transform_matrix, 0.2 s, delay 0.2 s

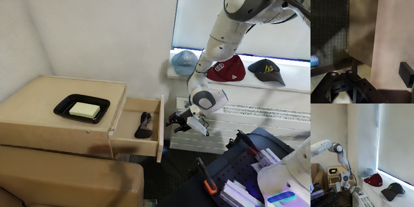R 490 -26 -154, 38 51 -77, 46 62 64, 66. Camera 81 410 506, 62 -46 -64, -55 -83 7
matrix: -0.804 0.456 0.381 0.490 0.594 0.618 0.515 -0.026 -0.001 0.640 -0.768 -0.154; gripper: 0.066

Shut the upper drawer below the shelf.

matrix: -0.804 0.456 0.382 0.504 0.595 0.616 0.517 -0.006 0.001 0.643 -0.766 -0.153
